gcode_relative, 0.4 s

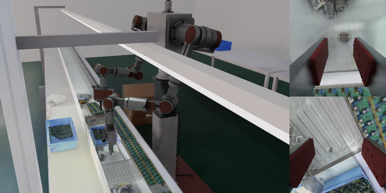R 360 -291 113, 0 1 -100, -85 52 0, 55. L 437 171 41, 0 0 -100, -12 -99 0, 28. Base. Camera 758 1536 886, -34 -87 -34, -93 37 0

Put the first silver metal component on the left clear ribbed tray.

T1 G91 G1 X0.0 Y0.0 Z0.0 A0.0 B0.0 C0.0 S55.5
T2 G91 G1 X2.6 Y-6.4 Z-19.7 A-0.2 B-0.1 C0.1 S28.2
